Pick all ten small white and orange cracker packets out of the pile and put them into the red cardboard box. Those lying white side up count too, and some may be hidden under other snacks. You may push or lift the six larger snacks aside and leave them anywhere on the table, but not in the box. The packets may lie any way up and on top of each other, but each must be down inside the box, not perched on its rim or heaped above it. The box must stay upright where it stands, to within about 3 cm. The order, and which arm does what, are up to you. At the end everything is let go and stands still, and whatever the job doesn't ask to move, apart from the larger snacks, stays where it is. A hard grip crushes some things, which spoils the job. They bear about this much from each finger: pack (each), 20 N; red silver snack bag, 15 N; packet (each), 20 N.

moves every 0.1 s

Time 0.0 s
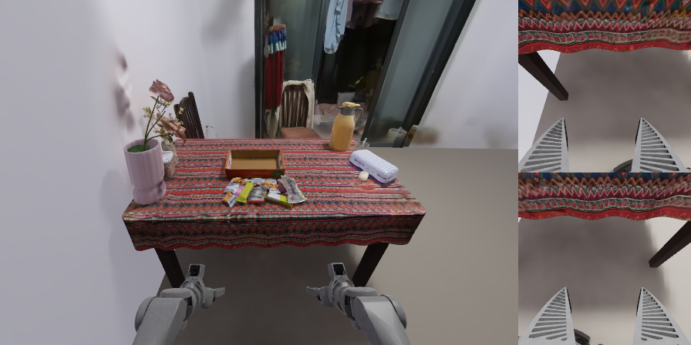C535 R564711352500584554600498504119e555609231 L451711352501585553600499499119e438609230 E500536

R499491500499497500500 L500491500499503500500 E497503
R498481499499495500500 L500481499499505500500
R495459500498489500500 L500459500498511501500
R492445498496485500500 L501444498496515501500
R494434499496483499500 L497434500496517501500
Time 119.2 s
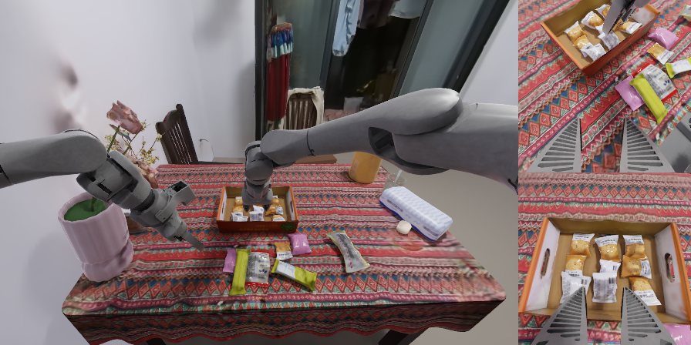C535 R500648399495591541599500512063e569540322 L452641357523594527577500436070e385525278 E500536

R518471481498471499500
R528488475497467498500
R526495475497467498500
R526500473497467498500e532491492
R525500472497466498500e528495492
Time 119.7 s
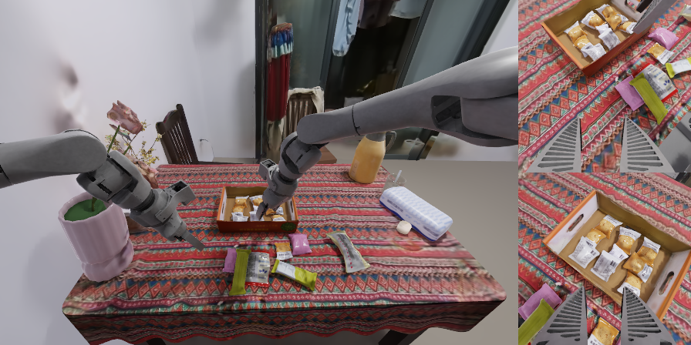C535 R511644387477593528575498566063e587528319 L452641357523594527576500436070e385525278 E500536

R524502471496467498515
R524502471497467497515
R523501472498467496509
R519499473498466497500
R517499475499467498500e514493493
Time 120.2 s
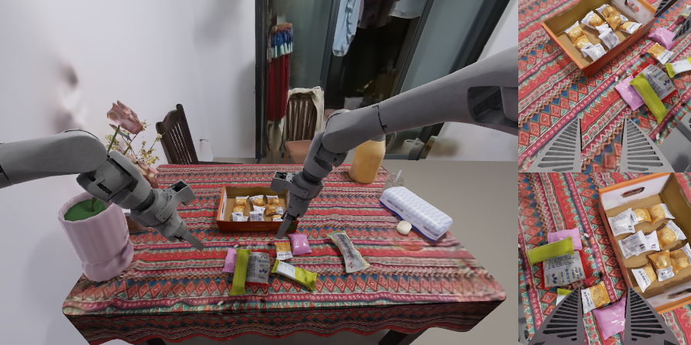C535 R523645373472596508523499597077e595523316 L452641357523594527576500436070e385525278 E500536

R515499477500469498500e514496493
R511500481499478499500
R506499487499485499500
R502499494500493500500
R500499498
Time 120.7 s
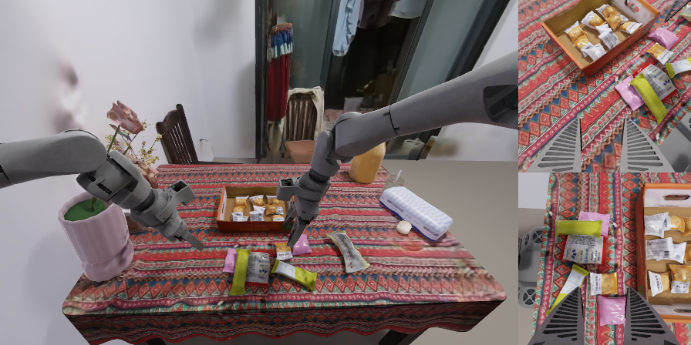C535 R528646367473596499494500600077e598522314 L452641357523594527576500436070e385525278 E500536

hold
hold
hold
R500510500
R499520500
R499538500
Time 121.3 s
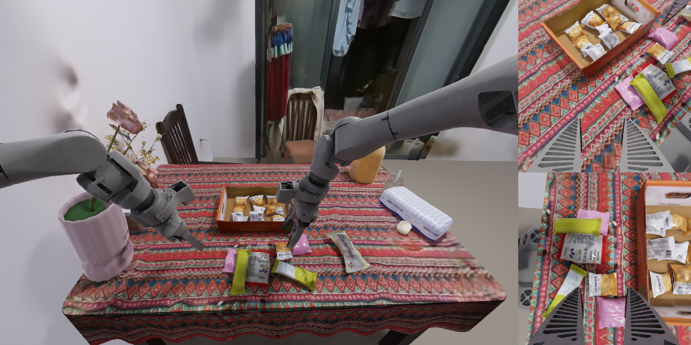C535 R528650368473596500494499600077e598524315 L452641357523594527576500436070e385525278 E500536

R499550499500499500500
R499545496
R499533495
R500523498e497521500
R500520498e498520500
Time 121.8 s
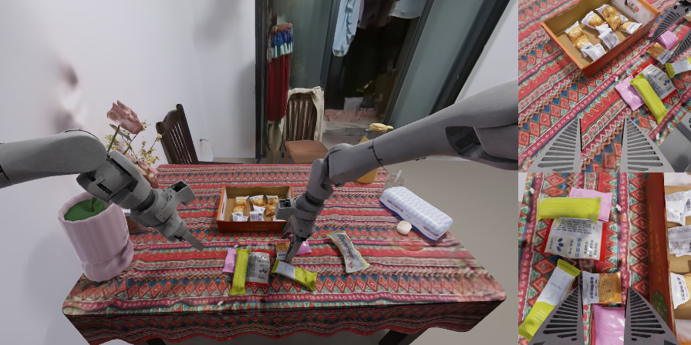C535 R528666368473596500493498600077e595535316 L452641357523594527576500436070e385525278 E500536

R499512497
R500506498
hold
hold
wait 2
R500502500500500500493
